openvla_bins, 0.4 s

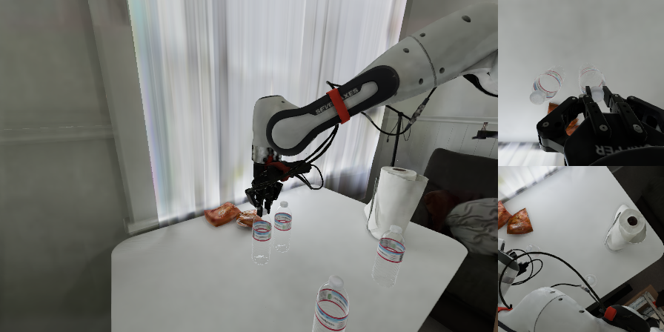R 47 144 641, -2 95 31, -81 16 -56, 27. Camera 533, 1 -96 -30

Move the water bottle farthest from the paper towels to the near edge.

128 127 128 128 128 128 0
